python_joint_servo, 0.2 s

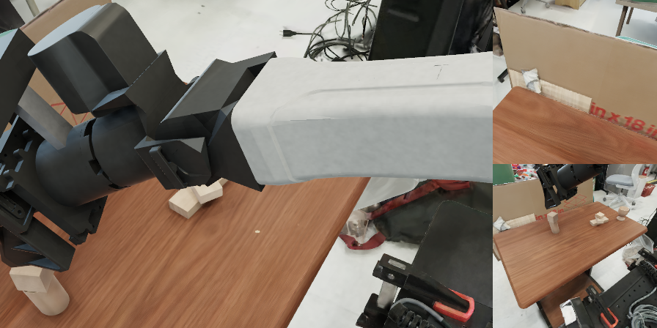R joints 6 136 113 -11 -16 -12, 627 103 132, 77 35 -53, 43 -90 2, 57. Camera 288 292 572, 36 -59 -72, -85 -52 0
arm.servo_j([0.103, 2.371, 1.977, -0.193, -0.276, -0.206])
arm.gripper.move(0.057)

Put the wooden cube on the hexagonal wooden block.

arm.servo_j([0.109, 2.456, 2.022, -0.203, -0.274, -0.200])
arm.gripper.move(0.056)
